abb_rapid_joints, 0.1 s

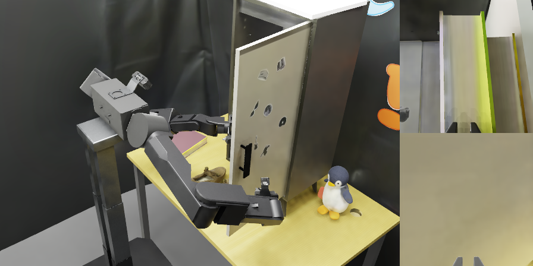R joints 29 80 -10 -73 -24 67 -53, 292 -474 361, 49 85 -20, 86 -50 0, 7. L joints 41 1 -58 88 -53 -23 -25, 504 -184 396, 77 -63 -6, -4 5 -100, 8. Camera -552 -1254 1394, 49 66 -56, 80 -59 0
T_ROB_R: MoveAbsJ [28.7,79.9,-10.0,-73.0,-24.1,67.2,-52.8], vmax, fine, tool0;
T_ROB_R: g_MoveTo 6.6;
T_ROB_L: MoveAbsJ [41.3,0.7,-57.6,88.1,-53.0,-23.0,-25.2], vmax, fine, tool0;
T_ROB_L: g_MoveTo 7.9;

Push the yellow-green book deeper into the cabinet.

T_ROB_R: g_MoveTo 5.7;
T_ROB_L: MoveAbsJ [43.3,1.5,-56.3,82.9,-52.8,-20.7,-23.2], vmax, fine, tool0;
T_ROB_L: g_MoveTo 8.5;
